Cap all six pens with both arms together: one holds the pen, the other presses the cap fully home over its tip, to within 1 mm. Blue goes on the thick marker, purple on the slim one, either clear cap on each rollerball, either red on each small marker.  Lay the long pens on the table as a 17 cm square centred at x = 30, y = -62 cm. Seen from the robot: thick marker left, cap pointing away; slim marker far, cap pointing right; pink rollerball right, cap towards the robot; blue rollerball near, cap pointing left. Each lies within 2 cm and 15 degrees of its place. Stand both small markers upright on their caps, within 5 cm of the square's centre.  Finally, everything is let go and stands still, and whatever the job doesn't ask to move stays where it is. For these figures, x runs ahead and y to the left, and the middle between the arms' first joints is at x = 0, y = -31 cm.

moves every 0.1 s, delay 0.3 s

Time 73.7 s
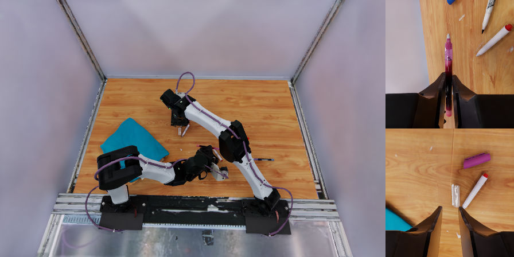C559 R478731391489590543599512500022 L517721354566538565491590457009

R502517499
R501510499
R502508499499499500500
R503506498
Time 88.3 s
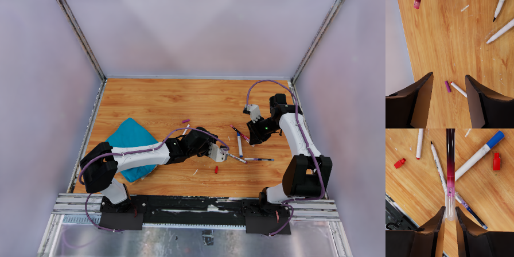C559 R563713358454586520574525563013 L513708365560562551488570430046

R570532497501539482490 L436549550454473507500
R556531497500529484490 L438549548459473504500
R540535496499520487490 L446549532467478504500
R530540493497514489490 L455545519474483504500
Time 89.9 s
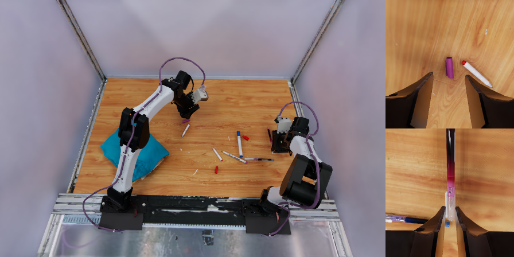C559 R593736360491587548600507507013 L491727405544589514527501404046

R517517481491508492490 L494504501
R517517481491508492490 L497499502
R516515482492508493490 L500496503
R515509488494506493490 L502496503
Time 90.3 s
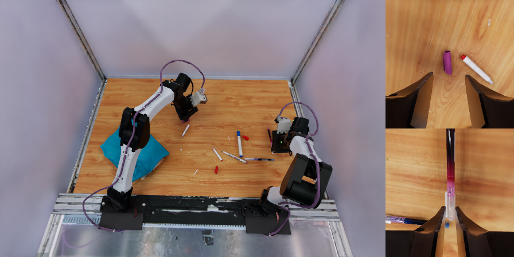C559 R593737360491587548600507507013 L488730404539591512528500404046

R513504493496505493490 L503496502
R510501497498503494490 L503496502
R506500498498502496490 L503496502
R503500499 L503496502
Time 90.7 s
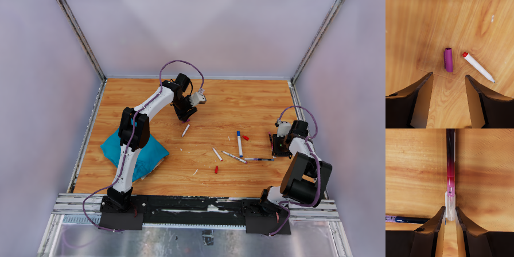C559 R595741356494590543600505502013 L486731404538592512529500404046

L503496502
L503496502
L502496501
L502497501
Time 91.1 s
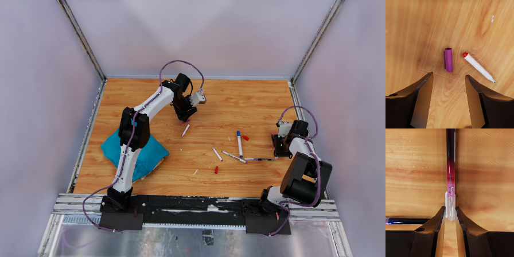C559 R597741355500591542600501499013 L486731404538592512529500404046

L502497501
L502497500
L501497500
L501497500
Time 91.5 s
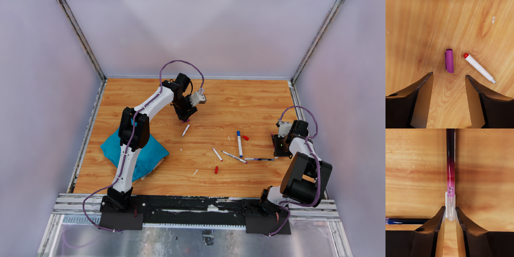C559 R597741355500591542600501499013 L487731404538591512529501404046

R500500500500500500520 L503500503501500499488
R500500500500500500520 L504502506503500498488
R499500498499500501518 L504511505502499498491
R497499498 L503520503
R495496496499499503500 L500526499499499500500
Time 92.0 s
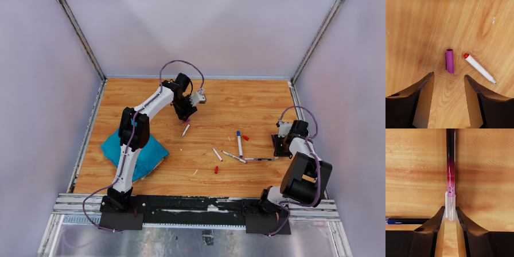C559 R598741355501591541600500498022 L487731405539591513529501404039

R494493494498499503500 L500527498498499501500
R493483494498499503500 L500522499
R494473496 L500521498
R497462501 L499521497
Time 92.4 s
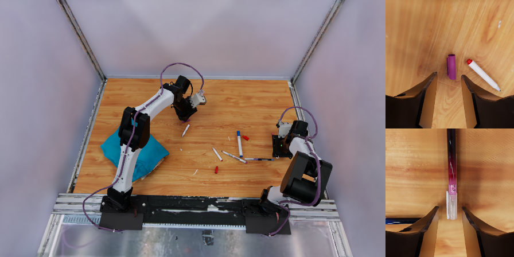C559 R598742354501592540600500498031 L487734405539591514530502405034

R500456503503499499500 L499519496497500501500
R493461500500495498500 L499516497
R484468494496490497500 L499515497497500502500
R464476491491479496512 L498515496497500502500
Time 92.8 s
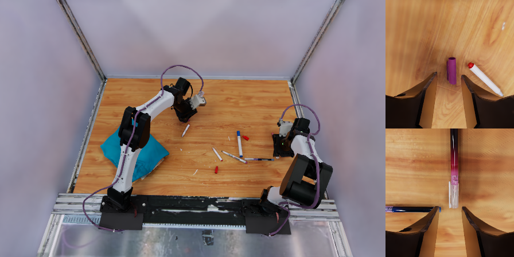C559 R597737353499593536600501498031 L487737406540590515531502405034

R447480491489470495512 L498515495497500502500
R431483493487460493508 L498515495497500502500
R423485494486455492500 L498515495497500502500
R419492495485452491500 L499512496497500502500
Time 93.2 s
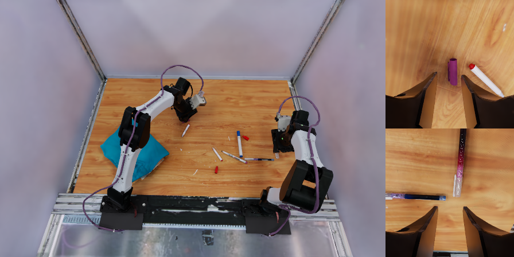C559 R592727354499595532600497509039 L488737406540590516531503405034

R419500495483452490500 L499507498
R427510494484457491500
R434514495486462492500
R455515495490474494500
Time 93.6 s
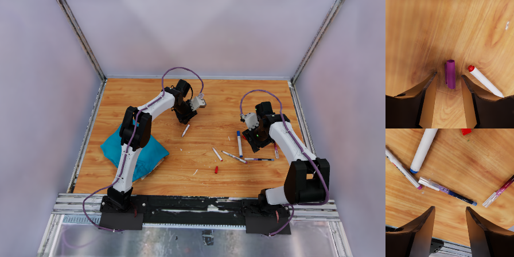C559 R566724355494598518582494556043 L487741405539591513531501405034

R469513496493482496500
R487508495496490498500
R495504496498495499500
R499500498
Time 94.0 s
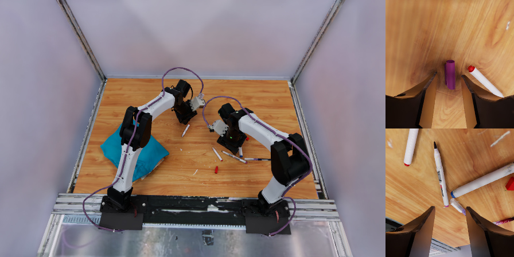C559 R546729355498600503556498583043 L487741405539591513531501405034

R499499498
R499499497
R499499497
R499499497
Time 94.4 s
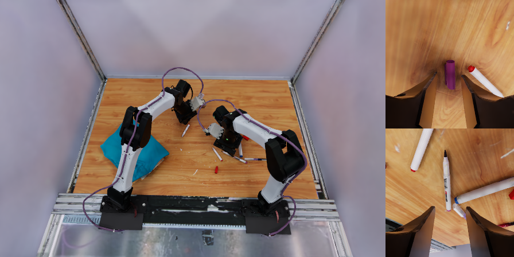C559 R544732354501600500550499586043 L487741405539591513531501405034

R499499497
R499499497
R498499497
R498499498
R499499498
hold
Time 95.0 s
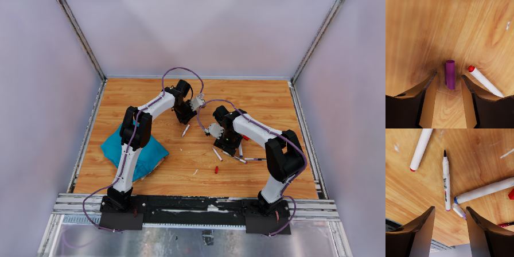C559 R544732354501600500550499587043 L487741405539591513531500405034

hold
hold
R498503502501500502488 L499500500500500500466
R496507505502500503488 L499500500500500500466
R497515504502501502492 L500500501501500500478
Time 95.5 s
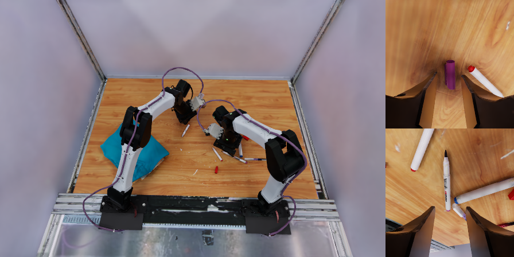C559 R543732354501600500549499587043 L487741405539591513531500405034

R499523501 L501500501501500500487
R501528499500502500500 L500500500500500500487
R501529498 L498500499500500500487
R500525500499502500500 L497497496498500501490
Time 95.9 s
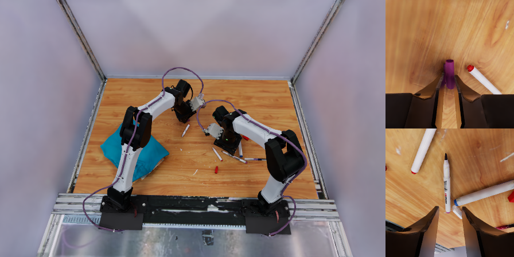C559 R543732355500600501549499587031 L487741405538591513531500405013

R500520501 L496493493497500502490
R499515502 L497481492497500501490
R500512501 L499468494
R501510500 L504459492496499497490
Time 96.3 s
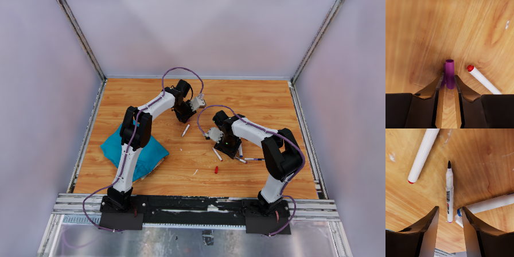C559 R544739353500600500549500587031 L487741404538592512531500405013

R501509499 L507454489494498494490
R501508499 L509458471484495489490
R501508499 L512462454475493484490
R501507499 L512465435464490478490
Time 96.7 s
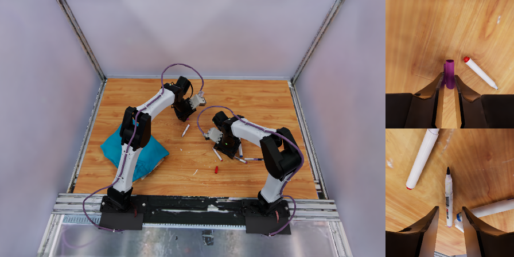C559 R543741354500600500549500587031 L486736404537592510531498405013

R501504499 L512462425457487474490
L507463418453485473490
L504463413451484474490
L506467424457486478490
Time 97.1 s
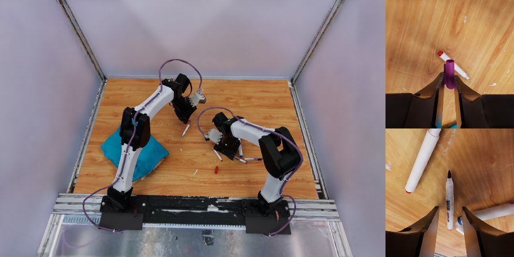C559 R543742353500600499549500587031 L489729394546589494536475410013

L508471436464487481490
L515473462476491485490
L518474480485494487490
L521473497494496489490
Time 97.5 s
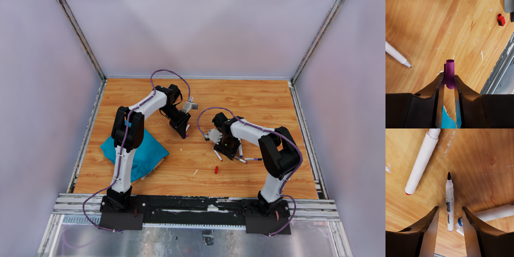C559 R543743353500600500550500587031 L487728374560574468542438434013

L520477501497497490490
L517480503499498491490
L514483500499499492490
L512485498498500493490
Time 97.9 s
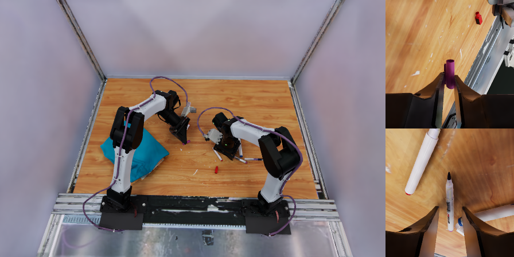C559 R543743353500600500550500587031 L489726366567563460542424451013

L511486497498500493490
L511486497498500493490
L510487496498500494490
L509489496498500494490
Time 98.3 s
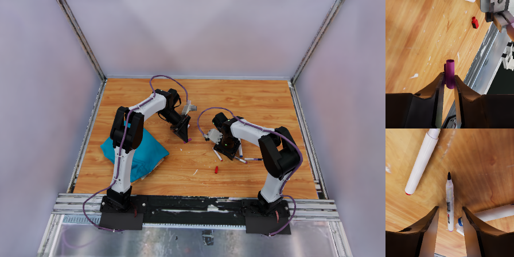C559 R543743353500600500550500587031 L490725367568562461542423451013

L507491498499500496490
L503493500500500497490
L501495501
L500497501
